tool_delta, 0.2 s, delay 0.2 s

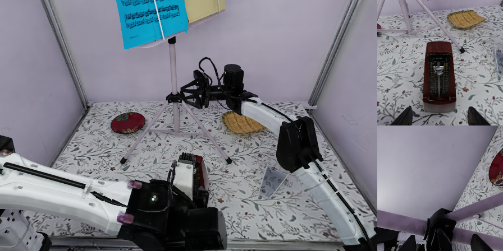R -22 431 685, -100 1 -6, -1 95 32, 56. L -7 466 310, 20 48 85, 97 -1 -23, 59. Camera 653, -1 65 76, 100 1 0

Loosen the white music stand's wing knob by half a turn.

R499500501499500458492 L500500500500500500501
